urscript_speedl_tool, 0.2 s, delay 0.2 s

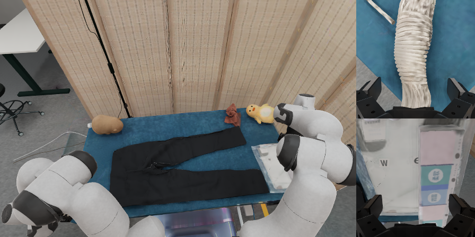R 632 948 544, 2 94 -35, 100 0 7, 85. L -621 1075 237, 22 94 25, 76 -1 -65, 85. Camera 1098, -2 78 63, 100 3 0

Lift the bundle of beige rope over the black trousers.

speedl(in_tool([0.002, 0.000, -0.002, 0.00, 0.00, 0.00]), a=5) # right
rq_move(0) # right
speedl(in_tool([0.000, 0.000, 0.000, 0.00, 0.00, 0.00]), a=5) # left
rq_move(0) # left
